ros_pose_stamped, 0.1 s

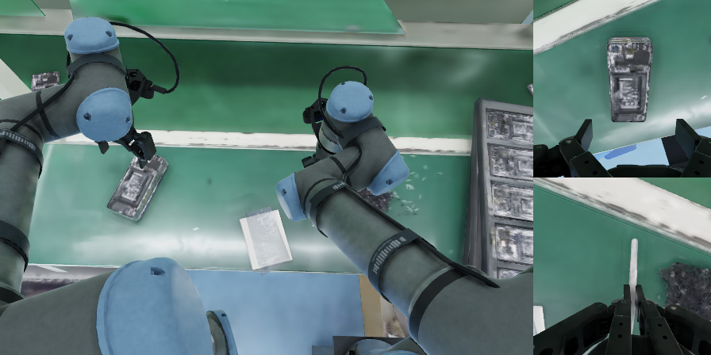R 454 -145 52, 0 0 -100, 34 -94 0, 7. L 425 303 152, -25 9 -97, -34 -94 0, 88. Camera 79 0 958, 36 0 -93, 3 -100 1
right_pose: {position: {x: 0.4536, y: -0.1448, z: 0.0521}, orientation: {x: 0.985, y: 0.171, z: -0.002, w: 0.002}}
right_gripper: {position: 0.0072}
left_pose: {position: {x: 0.4249, y: 0.3034, z: 0.1522}, orientation: {x: -0.976, y: 0.170, z: 0.130, w: 0.023}}
left_gripper: {position: 0.0876}

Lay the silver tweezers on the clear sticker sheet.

right_pose: {position: {x: 0.4505, y: -0.1412, z: 0.0603}, orientation: {x: 0.985, y: 0.171, z: -0.002, w: 0.001}}
right_gripper: {position: 0.0000}
left_pose: {position: {x: 0.4249, y: 0.3034, z: 0.1521}, orientation: {x: -0.977, y: 0.170, z: 0.130, w: 0.023}}
